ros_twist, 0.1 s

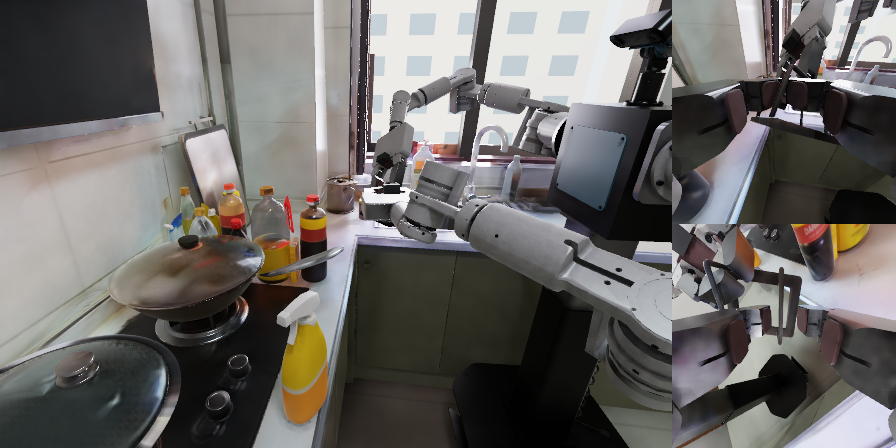R 573 -149 416, 15 71 -69, 57 -63 -52, 50. L 576 -93 469, 9 -99 -15, -100 -9 0, 7. Camera 636 881 767, 8 -92 -38, -100 -9 0

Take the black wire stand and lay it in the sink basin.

right_twist: {linear: {x: -0.002, y: 0.012, z: -0.035}, angular: {x: 0.00, y: 0.00, z: 0.00}}
right_gripper: {position: 0.050}
left_twist: {linear: {x: 0.000, y: 0.000, z: 0.000}, angular: {x: 0.00, y: 0.00, z: 0.00}}
left_gripper: {position: 0.007}
